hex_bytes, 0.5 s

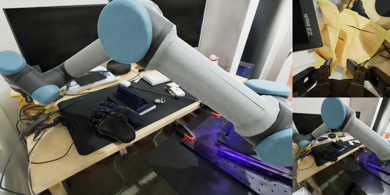R -544 361 623, -44 71 55, 44 71 -55, 32. Camera 443, 0 52 85, 100 0 0

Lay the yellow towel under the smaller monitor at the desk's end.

8137CE4347F68067FF5AE
